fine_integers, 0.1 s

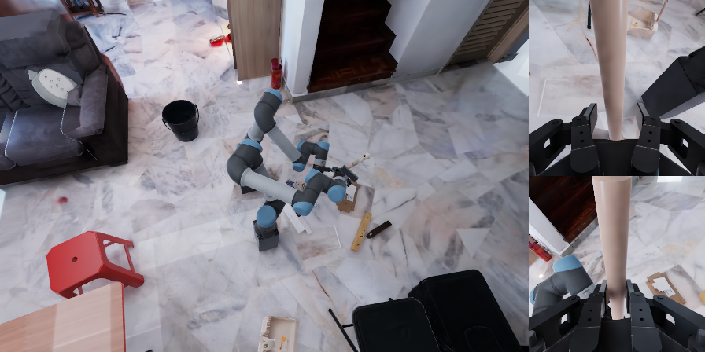R 434 -219 753, 54 62 -57, 54 -78 -33, 18. L 372 -125 437, -35 -62 -70, -94 24 25, 45. Camera -175 -786 1945, 15 48 -86, 96 -29 0
43390,-21937,75325,-23268,-5180,-10110,1824,37246,-12455,43654,15504,-17943,3404,4499

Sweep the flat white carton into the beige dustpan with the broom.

43386,-21927,75327,-23264,-5182,-10103,2,37168,-12559,43420,15481,-17893,3356,444
